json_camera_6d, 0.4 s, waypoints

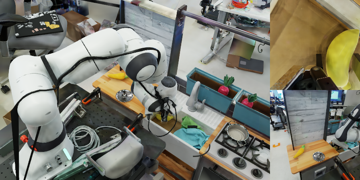R 157 154 1457, 2 56 83, 7 -83 56, 41. Camera 1061, 0 -71 -70
{"arm": {"position": [0.157, 0.154, 1.457], "rotation": [-0.997, -0.047, 0.055, 0.069, -0.826, 0.560], "gripper": 0.041}}

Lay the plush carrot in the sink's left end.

{"arm": {"position": [0.144, 0.039, 1.359], "rotation": [-0.997, -0.045, 0.057, 0.069, -0.824, 0.562], "gripper": 0.043}}
